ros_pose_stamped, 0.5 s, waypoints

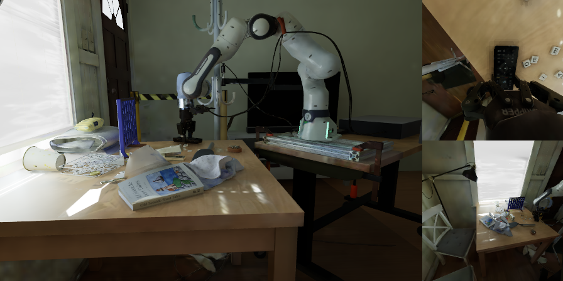R 428 -473 18, 0 0 -100, 92 38 0, 55. Camera 1162 720 278, -59 -79 -19, -80 60 -1
pose: {position: {x: 0.4277, y: -0.4727, z: 0.0179}, orientation: {x: -0.555, y: -0.832, z: -0.001, w: 0.002}}
gripper: {position: 0.0551}

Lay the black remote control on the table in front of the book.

pose: {position: {x: 0.4344, y: -0.4549, z: 0.0947}, orientation: {x: -0.555, y: -0.832, z: -0.001, w: 0.002}}
gripper: {position: 0.0154}
